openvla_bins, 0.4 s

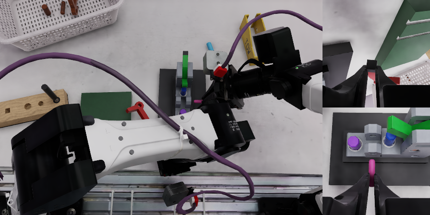R 105 -20 665, -85 16 51, 4 -93 36, 7. L -16 66 646, -42 20 88, -88 12 -45, 12. Camera 690, -1 -36 -93

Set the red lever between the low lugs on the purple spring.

128 128 128 128 128 128 0 131 126 121 124 135 117 0
